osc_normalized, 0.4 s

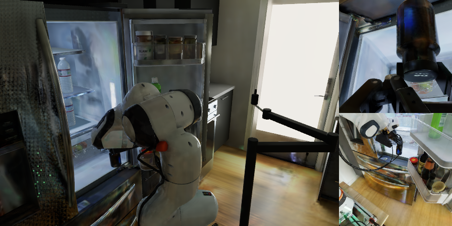R 557 -137 200, 59 -15 -80, 24 97 -1, 42. Camera -406 456 789, 65 -68 -34, -72 -69 0

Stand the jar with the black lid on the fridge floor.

[0.273, 0.088, -0.086, -0.004, -0.033, 0.168, 0.95]
